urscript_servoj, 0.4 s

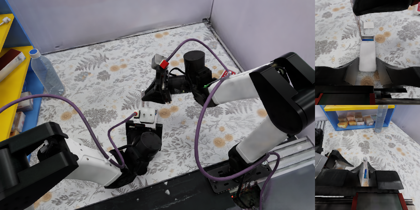R joints 14 85 29 36 -54 -16, 302 -92 120, 34 92 -21, 94 -34 0, 12. L joints -75 113 44 39 -45 -23, 224 -72 23, 85 -38 -36, -41 -91 0, 54. Camera -137 3 702, 55 -17 -82, -31 -95 0
servoj([0.2426, 1.4871, 0.5133, 0.6343, -0.9407, -0.2714]) # right
rq_move(219) # right
servoj([-1.3012, 1.9676, 0.7606, 0.6762, -0.7885, -0.3971]) # left
rq_move(89) # left

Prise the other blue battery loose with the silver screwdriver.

servoj([0.2397, 1.5154, 0.4897, 0.6859, -0.9516, -0.2775]) # right
rq_move(255) # right
servoj([-1.2927, 1.9639, 0.7674, 0.6521, -0.7739, -0.3983]) # left
rq_move(135) # left
